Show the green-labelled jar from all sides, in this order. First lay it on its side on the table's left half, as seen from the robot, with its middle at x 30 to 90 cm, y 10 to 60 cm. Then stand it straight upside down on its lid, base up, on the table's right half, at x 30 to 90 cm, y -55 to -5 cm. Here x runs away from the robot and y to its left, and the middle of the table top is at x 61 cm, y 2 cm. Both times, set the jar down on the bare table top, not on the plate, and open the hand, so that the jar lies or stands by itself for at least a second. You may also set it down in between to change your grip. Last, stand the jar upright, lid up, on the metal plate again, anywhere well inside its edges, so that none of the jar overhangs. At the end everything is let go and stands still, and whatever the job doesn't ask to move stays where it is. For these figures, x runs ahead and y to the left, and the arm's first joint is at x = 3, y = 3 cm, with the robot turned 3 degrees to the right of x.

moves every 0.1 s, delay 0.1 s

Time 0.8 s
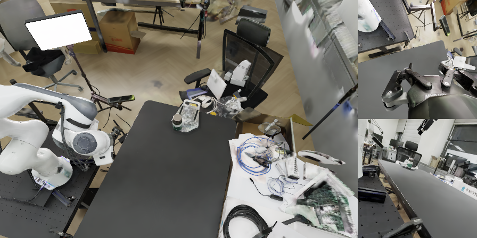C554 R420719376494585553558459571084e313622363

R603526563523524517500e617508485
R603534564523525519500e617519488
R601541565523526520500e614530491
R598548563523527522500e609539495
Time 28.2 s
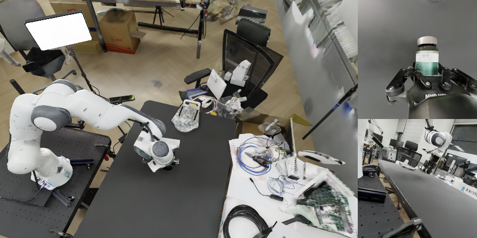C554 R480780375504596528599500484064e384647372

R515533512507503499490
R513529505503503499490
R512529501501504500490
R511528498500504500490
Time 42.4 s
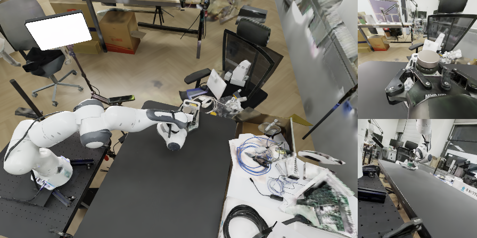C554 R509775462523534591597499476064e403683376

R501500499500500500520
R501498500500500500514
R498484487500500500505
R494471473
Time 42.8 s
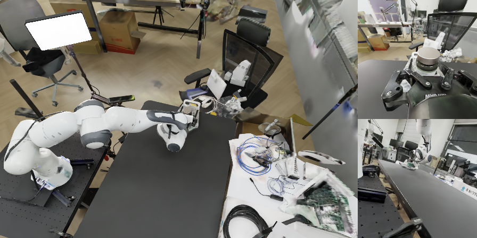C554 R509777461523535591597500475084e403683376

R490454461
R484439454
R481439460
R477446469
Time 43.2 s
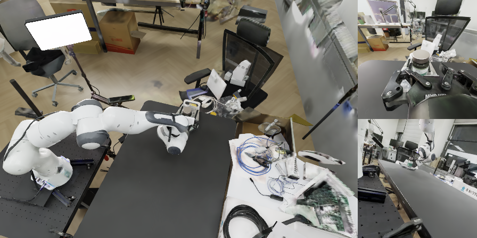C554 R512769452525533591597499474084e402678373

R475463482499498502500
R475478492499498503500
R477488497499497503500
R481492498499498503500
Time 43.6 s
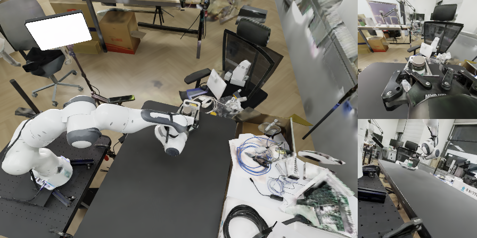C554 R510760446525533591596498474084e399668369

R484492498499498503500
R485490498499498502500
R487490498
R489492497
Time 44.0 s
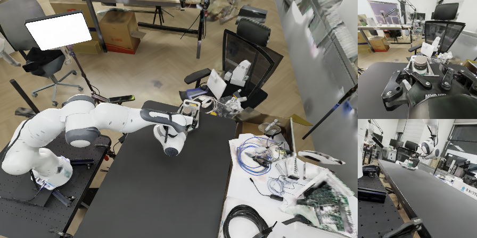C554 R508759446524534591597499475084e398666369

R493496498
R496500499
R499502500
R501503501
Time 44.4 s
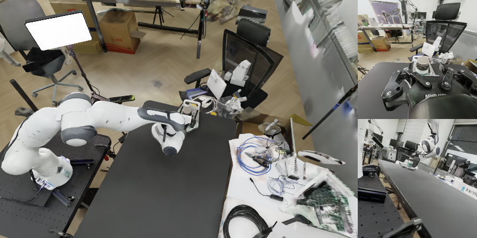C554 R505757445523535591597500476084e397663368

R502502502
R503501502
R504501501
R504502501
R504502500
R504502500
R504502500
R504502501
R504501501
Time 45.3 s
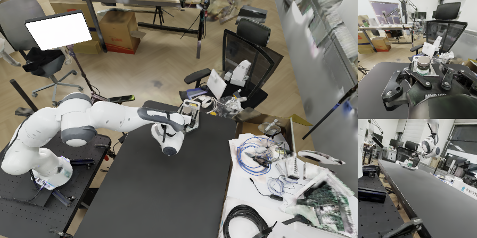C554 R505758445523535591597500476084e397664368

R503501501
R502501501
hold
hold
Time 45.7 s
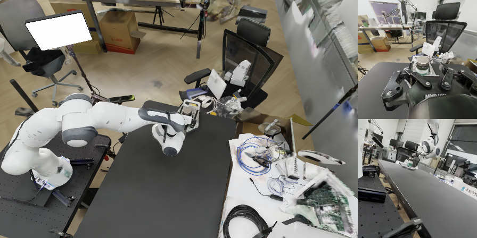C554 R506758445523534591597500475084e397664368

hold
hold
hold
hold
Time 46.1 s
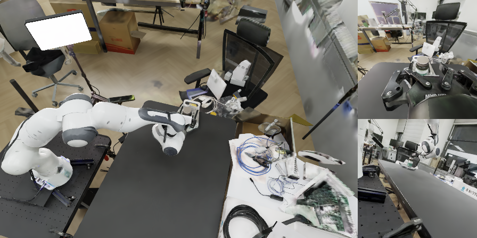C554 R506758446523534591597500475084e397665368

hold
hold
hold
hold
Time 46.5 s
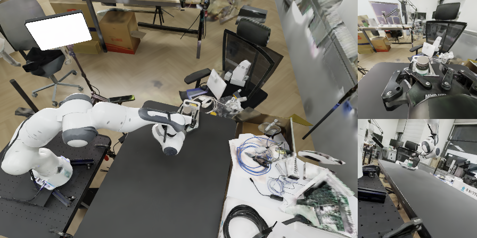C554 R506758446523534591597500475084e397665368

hold
hold
hold
hold
